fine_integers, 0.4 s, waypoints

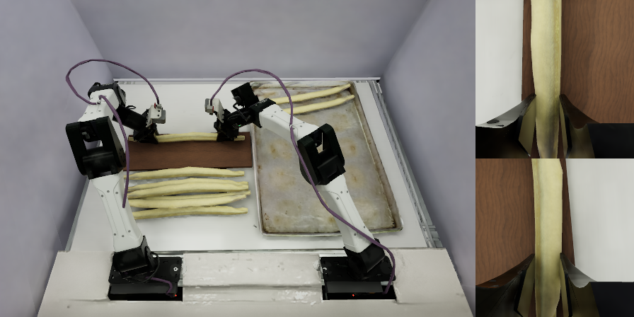R 457 107 41, 4 80 -60, 100 -5 0, 27. L 450 331 40, 6 -67 -74, -99 -10 1, 26. Camera -109 45 859, 50 -1 -87, -1 -100 1
45727,10693,4096,-17075,-16305,-8565,2686,45048,33147,4023,18947,-17049,7258,2584

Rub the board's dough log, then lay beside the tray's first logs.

45977,10817,4084,-17114,-16416,-8754,1226,45380,33227,4223,18932,-17121,7471,1206
